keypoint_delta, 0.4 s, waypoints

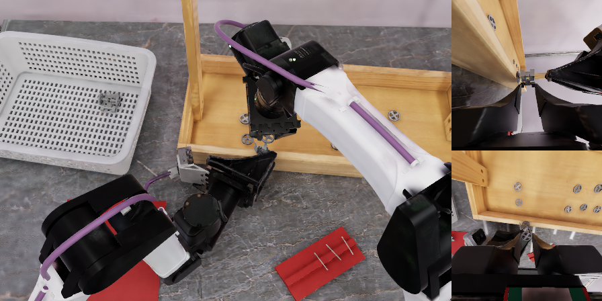R 72 708 419, -2 92 40, 100 -1 7, 24. L 72 766 389, 47 2 88, 2 -100 1, 31. Camera 841, 0 88 47, 100 0 0

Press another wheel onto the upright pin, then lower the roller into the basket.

R500506499521499504473500500 L500500500500531500501469501
